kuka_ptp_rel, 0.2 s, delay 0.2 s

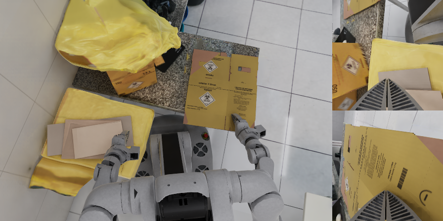R joints -121 -12 18 -102 104 -19 -17, 412 -354 17, 78 7 -63, -63 -6 -78, 0. L joints 138 -4 -12 -142 83 -23 -45, 336 210 138, 68 -15 -72, -70 15 -69, 0. Camera -46 30 1442, 34 -1 -94, -9 -100 -2

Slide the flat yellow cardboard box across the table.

R: PTP_REL {A1 -0.43, A2 0.05, A3 0.10, A4 -0.20, A5 0.01, A6 -0.05, A7 0.22}
